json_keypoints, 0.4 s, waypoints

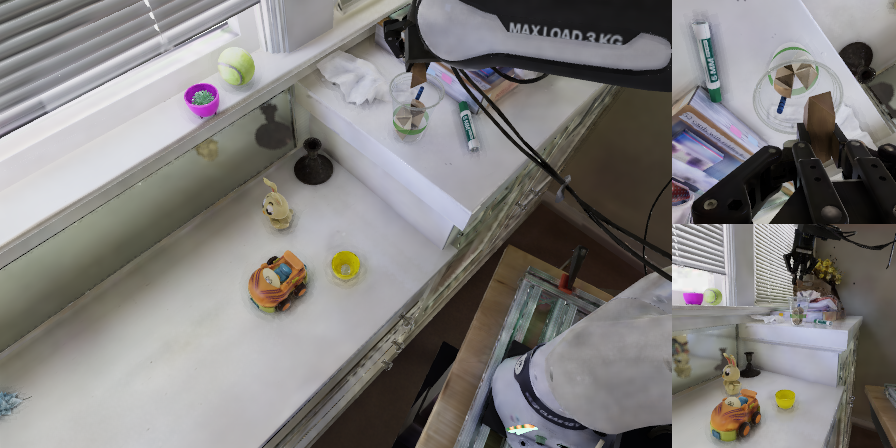R 413 -254 380, 20 -26 -95, 81 58 1, 22. Camera 234 301 828, 26 -45 -86, -86 -52 1
{"arm": {"points": [389.4, -223.0, 493.3, 396.1, -265.8, 379.5, 430.0, -241.5, 380.0]}}

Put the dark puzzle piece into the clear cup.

{"arm": {"points": [382.7, -236.1, 476.1, 399.7, -274.8, 363.3, 415.7, -262.6, 363.3]}}
